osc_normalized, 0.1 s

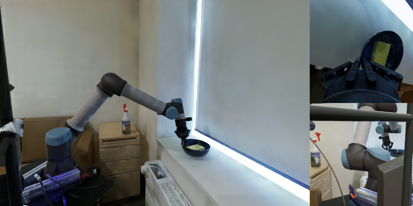R 536 -536 122, -10 -26 -96, -34 -90 28, 8. Camera -476 -811 530, 89 44 -14, 45 -89 1

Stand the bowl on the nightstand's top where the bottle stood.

[0.000, 0.000, 0.000, 0.000, 0.000, 0.000, 1.00]
